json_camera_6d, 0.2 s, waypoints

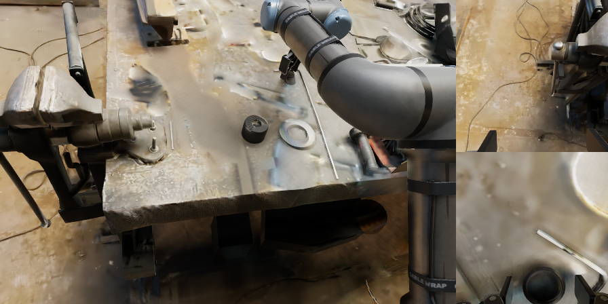R 205 -267 1086, -15 58 80, 65 -55 52, 65. L -498 19 316, -29 13 95, 93 -18 31, 88. Camera 712, 15 -58 -80
{"right": {"position": [0.205, -0.267, 1.086], "rotation": [-0.745, -0.598, 0.295, 0.650, -0.552, 0.522], "gripper": 0.065}, "left": {"position": [-0.498, 0.019, 0.316], "rotation": [-0.210, -0.975, 0.066, 0.935, -0.181, 0.306], "gripper": 0.088}}

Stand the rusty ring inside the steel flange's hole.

{"right": {"position": [0.206, -0.267, 1.085], "rotation": [-0.750, -0.593, 0.294, 0.645, -0.555, 0.525], "gripper": 0.011}, "left": {"position": [-0.498, 0.019, 0.316], "rotation": [-0.210, -0.975, 0.066, 0.935, -0.181, 0.306], "gripper": 0.088}}
